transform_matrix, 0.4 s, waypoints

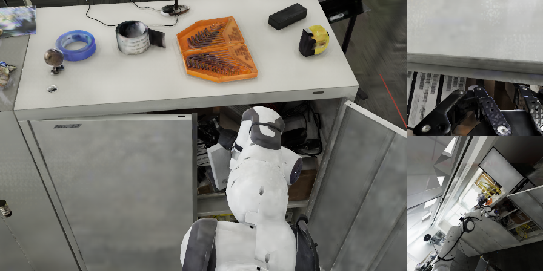R 816 326 -136, 37 89 -27, 11 25 96, 36. Camera -28 6 855, 63 22 -75, 34 -94 0
matrix: -0.923 0.113 0.369 0.816 0.386 0.250 0.888 0.326 0.008 0.962 -0.274 -0.136; gripper: 0.036

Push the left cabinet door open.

matrix: -0.925 0.104 0.366 0.728 0.380 0.237 0.894 0.305 0.006 0.966 -0.259 -0.116
